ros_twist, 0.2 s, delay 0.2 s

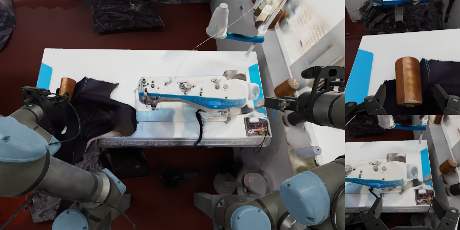R 373 -353 418, 48 2 -88, 0 -100 -2, 87. L 536 484 93, 76 -9 -65, -11 -99 1, 81. Camera 148 3 962, 31 -5 -95, -1 -100 5

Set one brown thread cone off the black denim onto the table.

right_twist: {linear: {x: 0.000, y: 0.000, z: 0.000}, angular: {x: 0.00, y: 0.00, z: 0.00}}
right_gripper: {position: 0.087}
left_twist: {linear: {x: 0.038, y: -0.008, z: -0.096}, angular: {x: 0.00, y: 0.00, z: 0.00}}
left_gripper: {position: 0.081}
